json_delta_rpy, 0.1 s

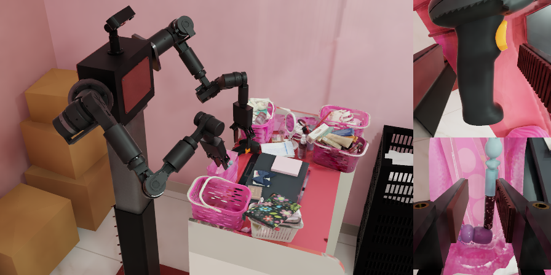R 400 -4 123, 10 44 -89, 97 -24 -1, 27. L 414 261 62, 2 2 -100, 90 -44 1, 71. Camera 869 -1471 1321, -29 77 -56, 94 35 0

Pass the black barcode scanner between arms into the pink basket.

{"right": {"position": {"x": -1.9, "y": -1.4, "z": 19.8}, "rotation": {"roll": -0.7, "pitch": 0.2, "yaw": 0.2}, "grip": 0.33}, "left": {"position": {"x": 1.2, "y": 0.1, "z": -9.4}, "grip": 0.85}}
